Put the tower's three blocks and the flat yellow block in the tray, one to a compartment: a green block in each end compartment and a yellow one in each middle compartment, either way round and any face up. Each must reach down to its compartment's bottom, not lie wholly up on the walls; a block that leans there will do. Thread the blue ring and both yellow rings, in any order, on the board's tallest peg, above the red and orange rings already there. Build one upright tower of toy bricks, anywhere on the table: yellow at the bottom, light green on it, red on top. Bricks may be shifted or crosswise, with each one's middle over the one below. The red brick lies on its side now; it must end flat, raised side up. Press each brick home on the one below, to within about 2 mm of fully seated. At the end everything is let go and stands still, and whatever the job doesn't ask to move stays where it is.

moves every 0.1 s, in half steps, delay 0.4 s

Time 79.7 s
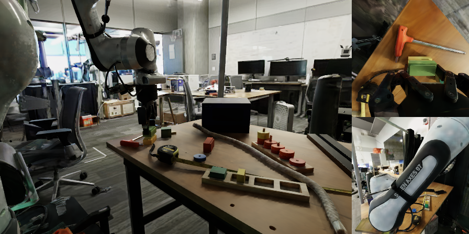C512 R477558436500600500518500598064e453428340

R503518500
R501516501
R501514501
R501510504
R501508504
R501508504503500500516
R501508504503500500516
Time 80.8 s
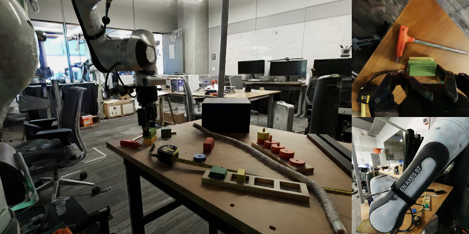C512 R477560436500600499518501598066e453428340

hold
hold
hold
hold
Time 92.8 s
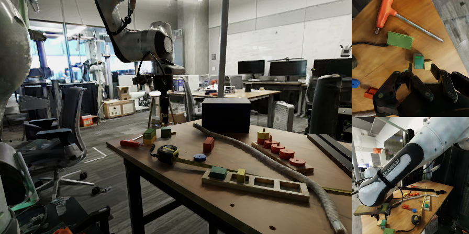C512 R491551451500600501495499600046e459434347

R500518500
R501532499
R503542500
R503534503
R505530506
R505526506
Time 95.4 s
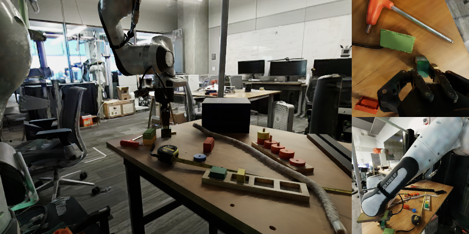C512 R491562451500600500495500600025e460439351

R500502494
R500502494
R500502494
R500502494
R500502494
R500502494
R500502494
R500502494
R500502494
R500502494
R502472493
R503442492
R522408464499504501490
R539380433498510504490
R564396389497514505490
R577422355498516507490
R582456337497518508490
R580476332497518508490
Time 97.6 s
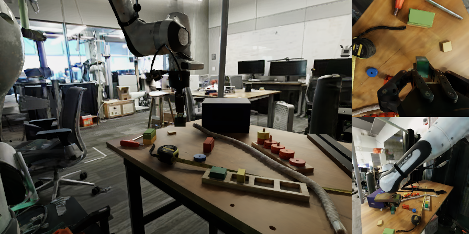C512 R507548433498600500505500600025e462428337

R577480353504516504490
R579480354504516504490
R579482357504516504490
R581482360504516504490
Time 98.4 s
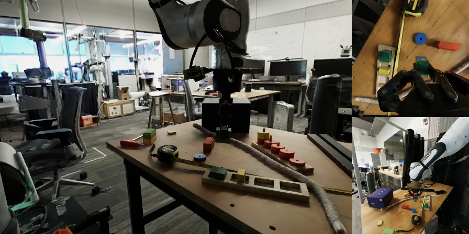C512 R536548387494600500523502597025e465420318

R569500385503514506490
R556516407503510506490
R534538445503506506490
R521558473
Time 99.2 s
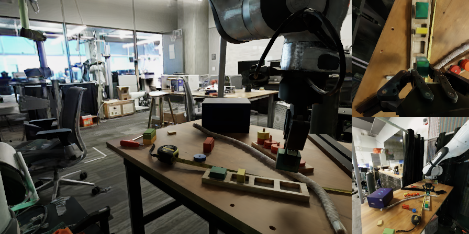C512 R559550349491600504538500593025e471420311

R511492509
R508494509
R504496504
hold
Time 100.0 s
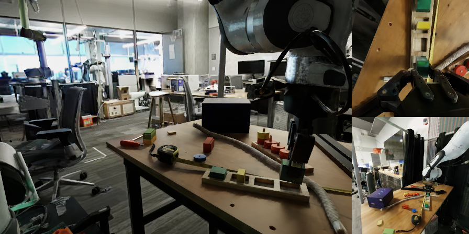C512 R561555349491600505538499593025e474422314

hold
hold
hold
hold
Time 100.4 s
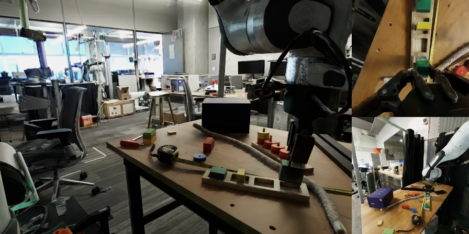C512 R561556349490599504537500593025e474422314

hold
R500506500
R501514501500502500490
R501514501
R503514500
R506512500
R508510500
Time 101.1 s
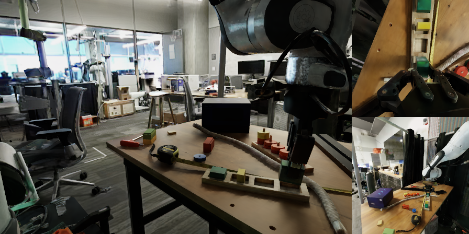C512 R561556349490599504538500593025e475422314

R510510499
R511510498
R513510499
R513512499
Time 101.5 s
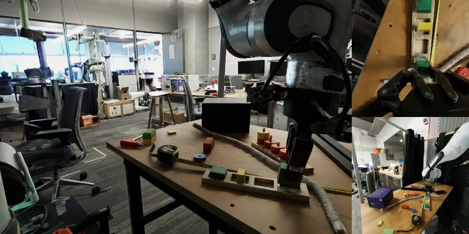C512 R560557349489599504538500592025e476423315

R511512501
R511512501
R513512499
R513510499
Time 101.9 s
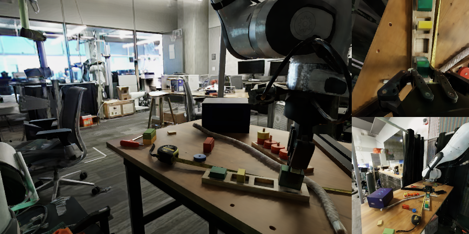C512 R561558349488599504538501592025e476423315

R511508501
R511506501
R510504502
R510504502
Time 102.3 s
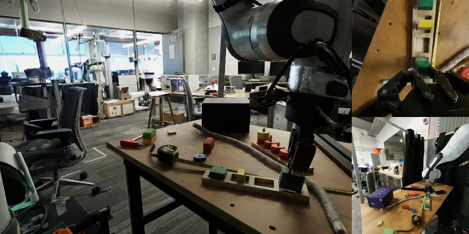C512 R561559349488599504538501592025e477424316

R510504502
R506504500
R503502500
hold
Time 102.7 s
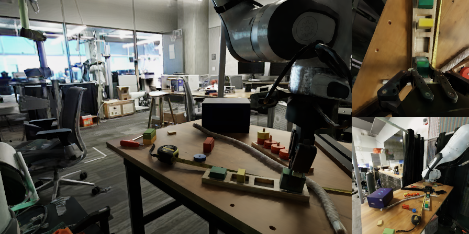C512 R561560349488599504538501592025e478424316

hold
hold
hold
R496506498
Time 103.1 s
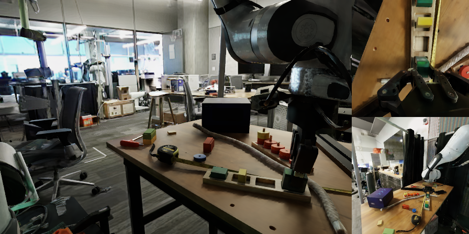C512 R562560349490599504538500592025e478424316

R494510500
R494510500
R494508500
R496504501500500500515
R497502500500500500515
R497500500500500500515
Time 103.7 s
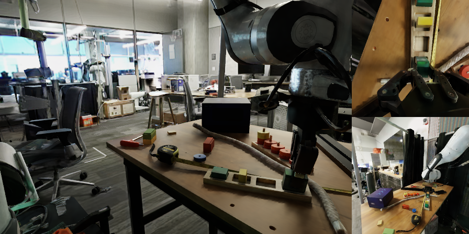C512 R563561349490599504538500592025e478424316

R497500500500500500509
hold
hold
hold
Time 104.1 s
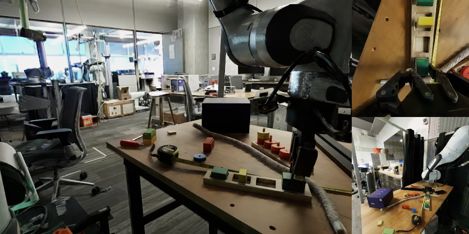C512 R562562349490599504538500592035e478425317

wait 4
R499466501500500500515
R497434503500500500515
R467420532499478499512
R434416562497458497500
R399438594496438496500
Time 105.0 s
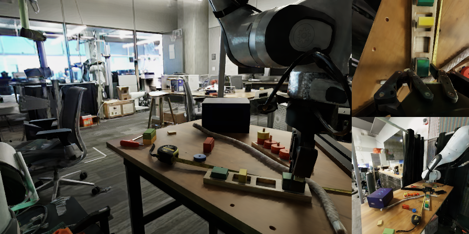C512 R562562349490599504538500592041e478424316

R372464612495428494500
R361484614495424494500
R362492613495422491500
R371494611498422489500
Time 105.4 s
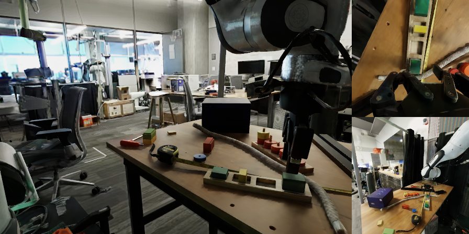C512 R559553355492600504527498596055e473422314

R376494611501422489500
R393504596499430490500
R411514583500438492500
R443536551499460493500
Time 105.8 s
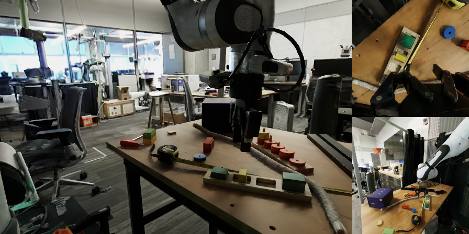C512 R539551376494600501489499599055e465419314

R472558528497476494500
R495552510496488496500
R507538502497494497500
R510520502
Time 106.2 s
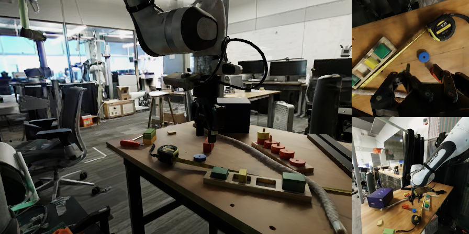C512 R521551392498600501456498590055e461418316

R510508502
R508502500
R508502500
R508502500
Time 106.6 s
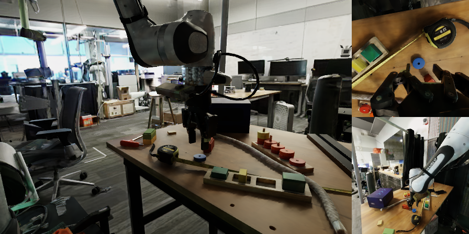C512 R517558395499600501450498587055e462420320

R508502500
R507502502
R507502502
R506502500
R504502502
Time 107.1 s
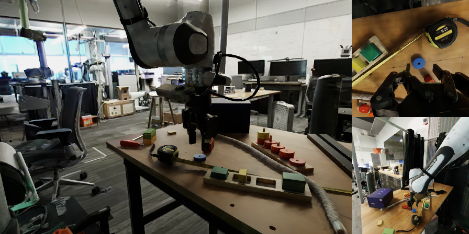C512 R518558395499600501449499586055e462420320

hold
hold
hold
hold
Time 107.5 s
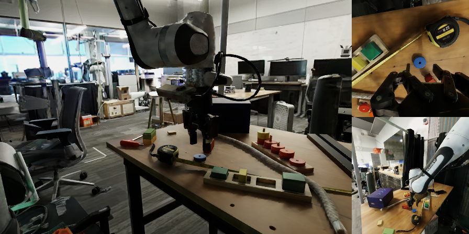C512 R519558394500600500449499586055e462420320

hold
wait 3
R499512499
R499522499
R499530499
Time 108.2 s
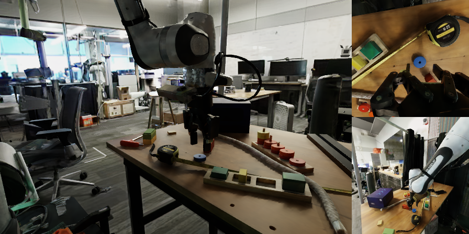C512 R519558395500600500449500586055e463420321

R497526500
R499524501
R499520501
R499520501
R499520501
R499522501
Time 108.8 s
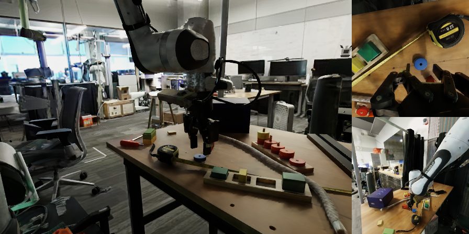C512 R519562394500600500449500586055e464421323

R499518501
R497512503
R497508503
R497504503
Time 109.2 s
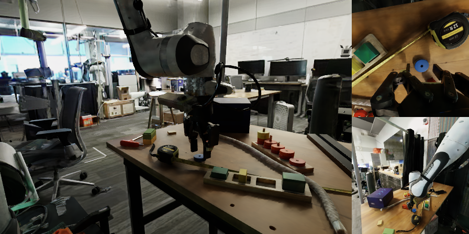C512 R519564394500600499449500586055e465422324

R497502503
hold
R496502501
R496502501500502500460
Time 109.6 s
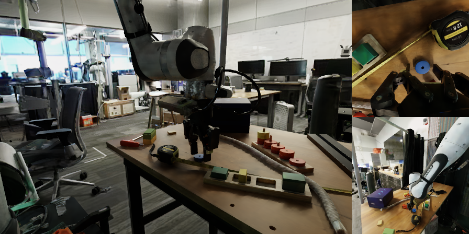C512 R519566394500600499449500586055e465423325

R496502501500502500460
R496500501500500500460
R497500500500500500460
R499500499500500500464
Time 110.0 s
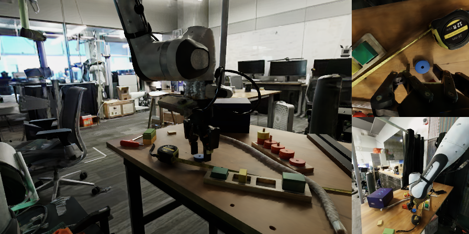C512 R519566395500600500449500586053e465423325

R499500499500500500464
R499500499500500500464
hold
hold
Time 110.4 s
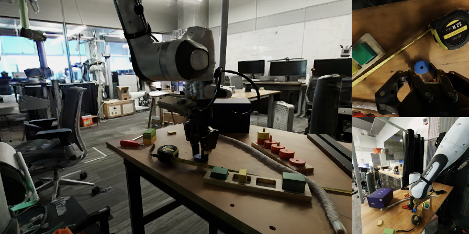C512 R519566395500600500449500586036e465423326

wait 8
R499470499
R500440500
R525398510501490499490
R547362517500480494490
R589362530502468490490
R623378535503462489490
R652422541501458489490
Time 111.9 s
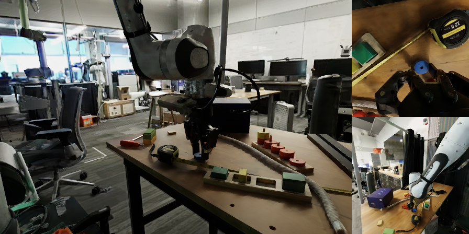C512 R519564395500600500449500586036e465422324

R669460547499458490490
R678490555499458490490
R682508565499458490490
R672518566500460492490
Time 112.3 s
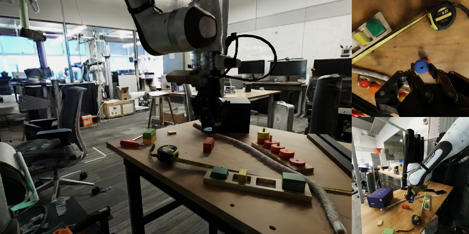C512 R529546401505600505439499580036e463420320

R661522568502460493490
R622536555501470499490
R587550543500480500490
R551540530498488504490
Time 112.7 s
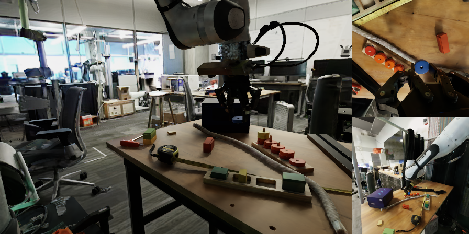C512 R552542408511599509426503567036e471425325

R531522523498490504490
R519502518500492503490
R516492512500492503490
R514490506500494503490
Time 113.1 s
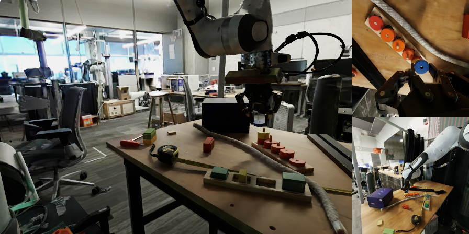C512 R568548413513599511419505559036e481433332

R511490503500494503490
R510494502500494503490
R507498502
R504502502
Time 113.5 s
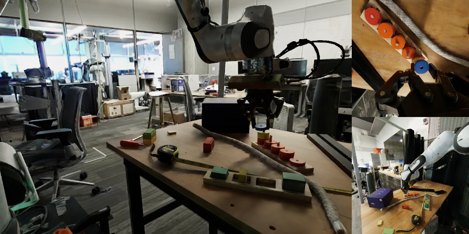C512 R570550416513599511418505558036e483436335

R501504501
hold
hold
hold
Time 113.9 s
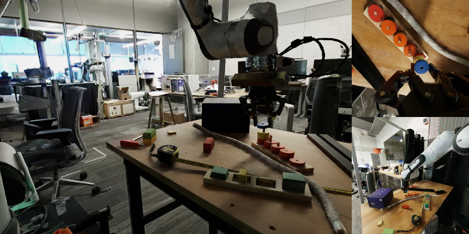C512 R572549416512599511417504556036e484437334

hold
hold
hold
hold
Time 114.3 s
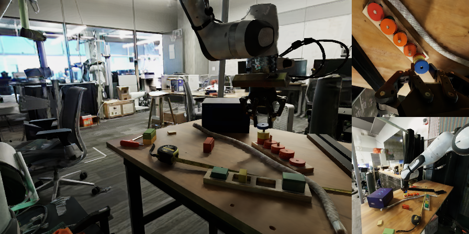C512 R572549416511599511417503555036e484437335

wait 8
R500500500
hold
R501504501
R503504503
R504506502
R505508503
R505510503
R507512505
R508514506
R508516506
R510518508
R511518509
R512518511
R515518511
R515516511
R512514511
R512514511
R511512509
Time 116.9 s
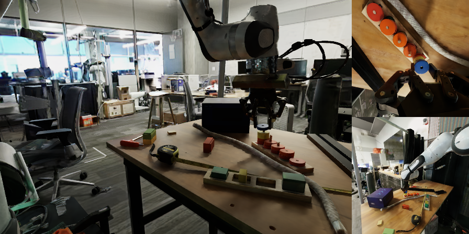C512 R572550416511599511417503555036e485438335

R511512509
R508512506
R505510503
R503502503
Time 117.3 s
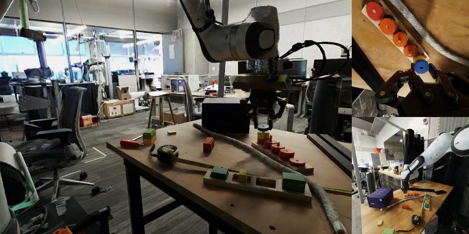C512 R572551416511599511417503555036e485438335

hold
hold
hold
hold
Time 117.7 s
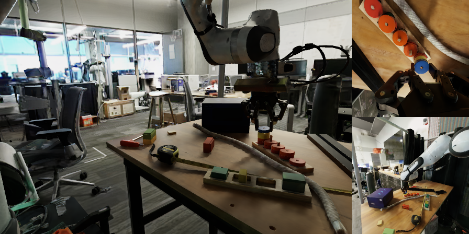C512 R573553417511599511417504555036e486440336

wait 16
R497502497
R497502497
R499504499497500503490
R500504500493500507490
R501506501490500509490
R504506504489500512490
R508508509491500508490
R511514509493500507490
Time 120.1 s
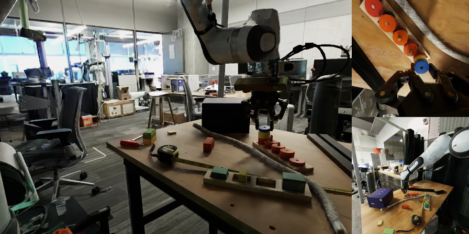C512 R574552417511599511417504555036e486440336

R511516509496502504490
R511516506
R511514506497502503520
R510510505497502503520
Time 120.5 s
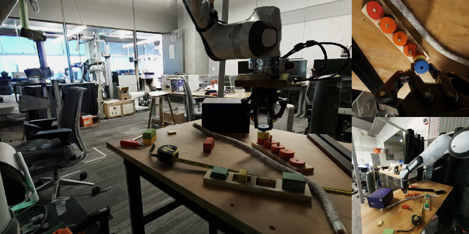C512 R573551417507599508417502555036e487440337

R508506503499502501520
R507502502500502500514
R504500499500502500506
hold
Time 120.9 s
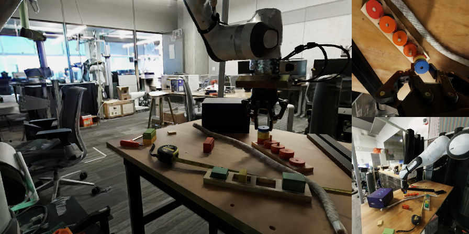C512 R573552418506600506416502555039e488442338

R497498497
R497498497
R496498498
R496498498
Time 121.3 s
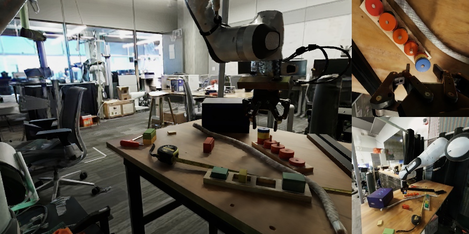C512 R574553418506600506417501555056e489444339

R496498498
R496498498
R495470497
R493442498
R475424496490518507524
R458416492479536516524
R444434491473550521521
R442458493470556524513
R444482494470560527506
R445498498473562530500
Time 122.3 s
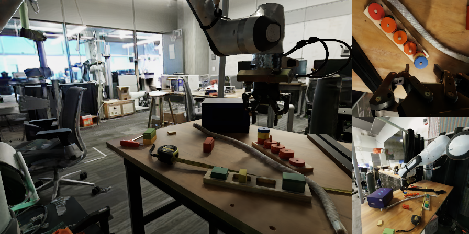C512 R573547418503600504420500560063e488442338

R445508504478564533500
R442512507480564534500
R439510507484564536500
R436506506487564539500
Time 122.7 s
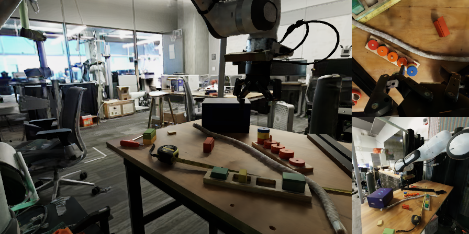C512 R562539415487599490440500580080e486442340

R435504505491564541500
R435502502495564542500
R436504501498564542500
R432508499502566544500
